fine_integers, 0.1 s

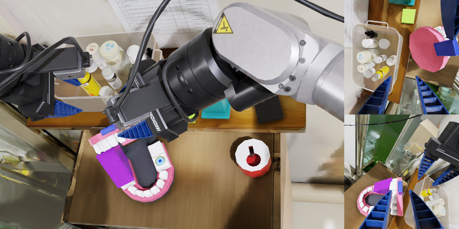R 404 90 170, -15 84 -52, 76 44 48, 33. L 459 200 158, 21 -18 -96, -96 -21 -17, 48. Camera 151 -195 717, 42 31 -85, 14 -95 -28
40395,8963,17027,-9073,-21710,-11087,3260,45923,20005,15750,23999,-19720,4282,4770

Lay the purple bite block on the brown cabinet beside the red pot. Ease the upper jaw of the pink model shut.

40634,9006,16997,-9089,-21717,-11086,3156,43374,20512,16640,23262,-21649,3682,4831
